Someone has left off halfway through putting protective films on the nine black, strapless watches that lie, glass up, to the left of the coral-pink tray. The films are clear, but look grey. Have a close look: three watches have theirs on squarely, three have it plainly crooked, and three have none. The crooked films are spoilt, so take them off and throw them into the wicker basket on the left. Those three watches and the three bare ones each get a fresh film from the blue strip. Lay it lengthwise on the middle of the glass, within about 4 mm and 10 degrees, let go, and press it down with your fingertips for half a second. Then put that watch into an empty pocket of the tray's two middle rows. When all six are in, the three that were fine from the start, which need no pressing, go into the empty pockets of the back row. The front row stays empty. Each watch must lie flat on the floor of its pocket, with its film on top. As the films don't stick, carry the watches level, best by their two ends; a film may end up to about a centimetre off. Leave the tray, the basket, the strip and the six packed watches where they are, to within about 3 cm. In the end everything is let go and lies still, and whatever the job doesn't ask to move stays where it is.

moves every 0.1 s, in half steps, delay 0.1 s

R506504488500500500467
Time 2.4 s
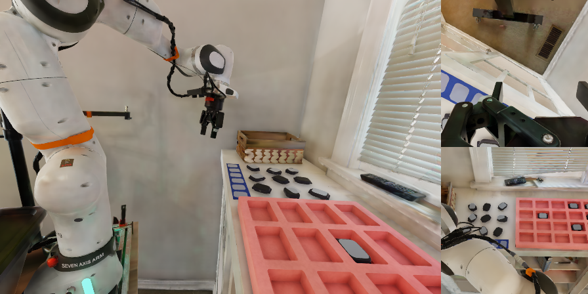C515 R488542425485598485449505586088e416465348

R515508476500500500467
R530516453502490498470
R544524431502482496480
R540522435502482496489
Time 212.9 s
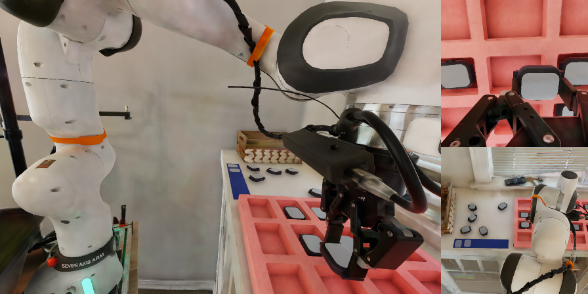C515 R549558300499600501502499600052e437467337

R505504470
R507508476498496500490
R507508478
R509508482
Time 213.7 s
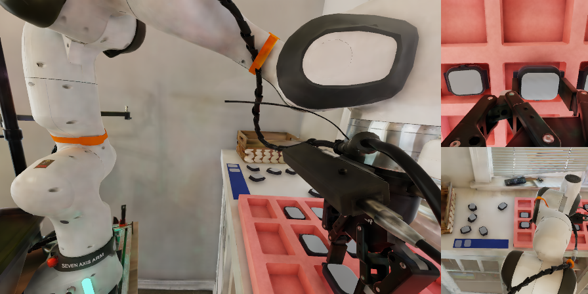C515 R549562296498600499500501600052e439468337

R510496492
R510492494
R510490494
R510490494
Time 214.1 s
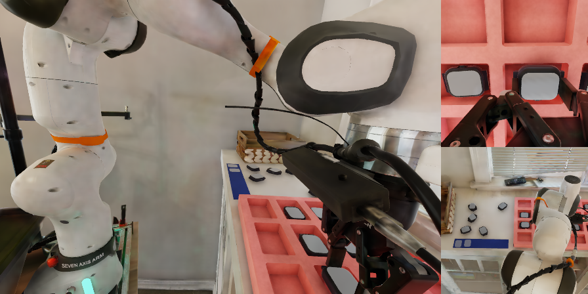C515 R549563296498600499500501600052e439468337

R508490494
R508490498
R508492500
R508494504
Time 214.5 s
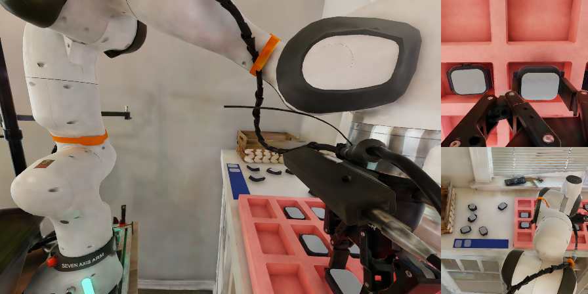C515 R549562295500600499500501600052e439468337

R504498504
hold
hold
hold
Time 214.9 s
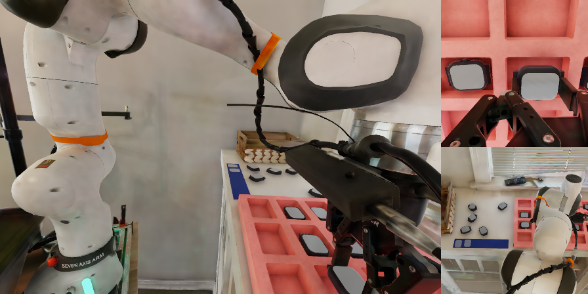C515 R550562295500600499499501600052e439468337

hold
hold
hold
hold
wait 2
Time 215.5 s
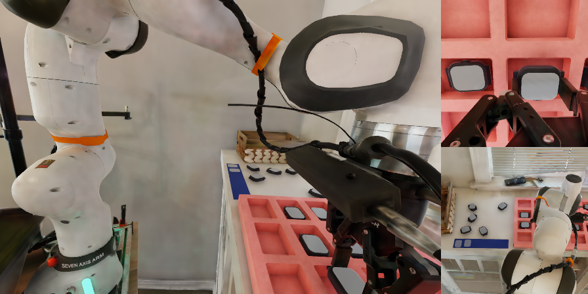C515 R550562295499600499499501600052e440468337

hold
R500504500
R498506500
R498512500
R498518500
R498522500
R498526500
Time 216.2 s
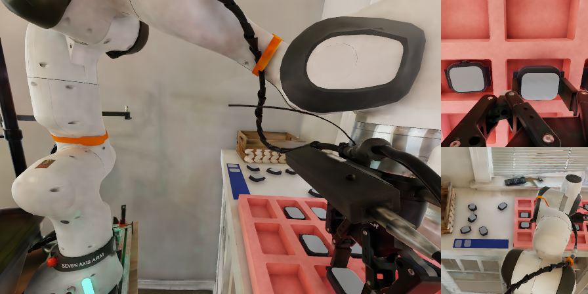C515 R550563295499600500500500600052e440468337

R498526500
R496526500
R498522500
R500520498
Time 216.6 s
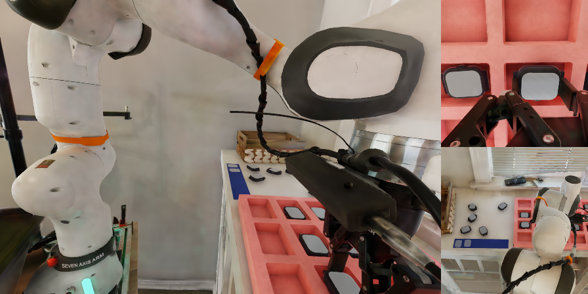C515 R549566295497600500500500600052e441469337

R502516498
R502512498
R502510498500500494514
R502510498500500494500
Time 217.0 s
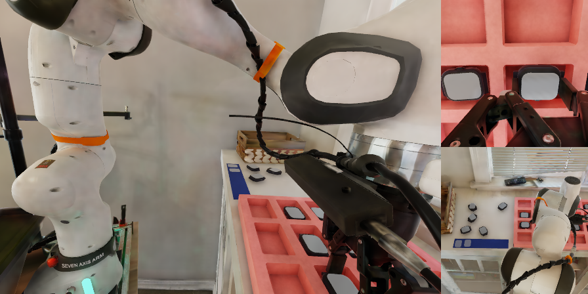C515 R549566295497600500500500600052e441469337

R500508498
R498506500500498496496
R496504502500498498492
R496504502500500498491
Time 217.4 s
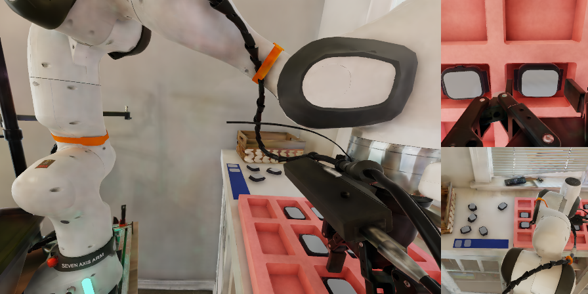C515 R550567295499600500500500600055e441468337

R496500502
R498494502
R498494502
R498494502
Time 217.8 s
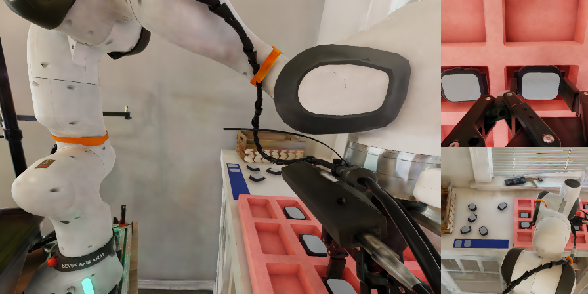C515 R549568295500600500500500600055e441468337

R498494502
R498496500
hold
hold
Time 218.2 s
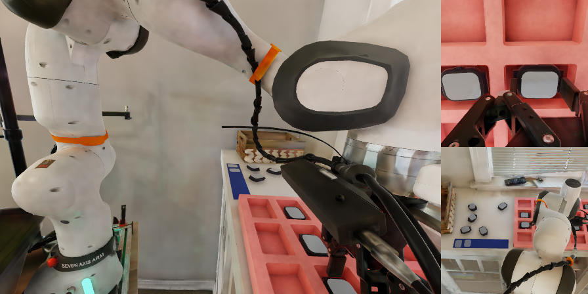C515 R549567295501600500500500600055e440468337

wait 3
R498492500
R498484500
R498470500
R500458498
R502444512500496502500
R505436528498494502500
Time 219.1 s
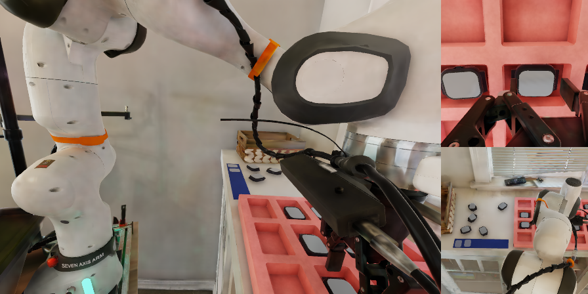C515 R549564296501600501499499600055e438468337

R508448554498490502490
R510464572496488502490
R509478580496490504493
R509488586496492504500
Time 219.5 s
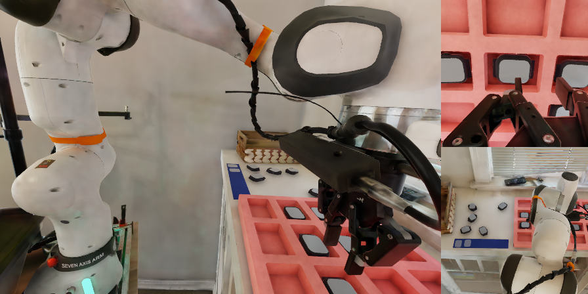C515 R550558304501600502494498600045e436467337

R509496588496492504500
R507498588496492502500
R504500566496494502500
R502500568496496502500
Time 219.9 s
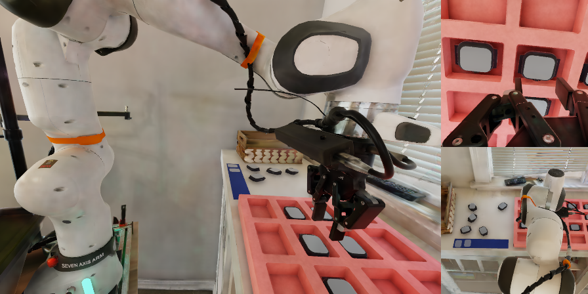C515 R553557320500600502487498599045e435467339

R502500572496496502500
R503500582496494502500
R500500566496494502500
R502500568496494502500
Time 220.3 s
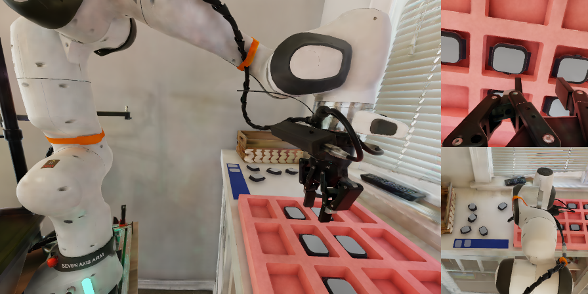C515 R554557330500600502484498599045e435467340

R502500572496494502500
R503500582496494502500
R504500568496496502500
R506500570496496502500
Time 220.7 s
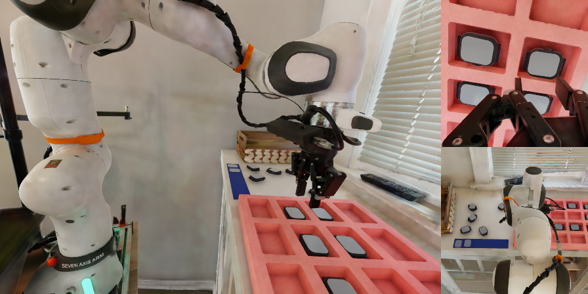C515 R555557344500600502479498598045e435467342

R508500572496496502500
R511500582496494502500
R512500566496496502500
R518502571496496502500
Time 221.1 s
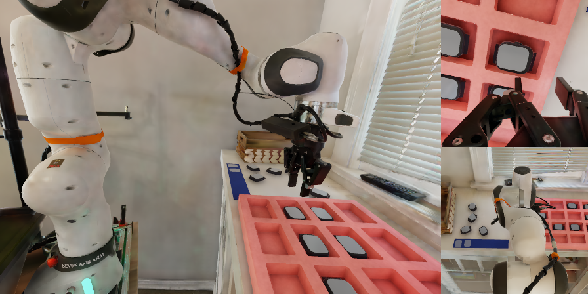C515 R554556354500600502475498597045e436467343

R522502575496496502500
R525504585496494502500
R524506571
R524506575498496502500
